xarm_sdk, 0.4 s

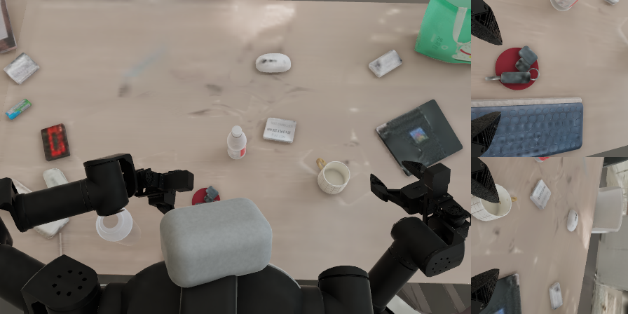R 383 -441 200, 75 32 -58, 39 -92 0, 92. L 306 95 72, 0 -50 -87, -100 0 0, 92. Camera 11 -37 1274, 34 0 -94, 2 -100 0
right.set_servo_cartesian([383.1, -440.9, 200.0, -179.7, -54.3, 22.8])
right.set_gripper_position(850)
left.set_servo_cartesian([306.4, 94.9, 71.8, 179.9, -29.8, -89.8])
left.set_gripper_position(850)

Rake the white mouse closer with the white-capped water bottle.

right.set_servo_cartesian([437.1, -376.0, 219.7, -177.5, -57.8, 29.8])
left.set_servo_cartesian([306.7, 94.7, 71.8, 180.0, -29.8, -89.9])
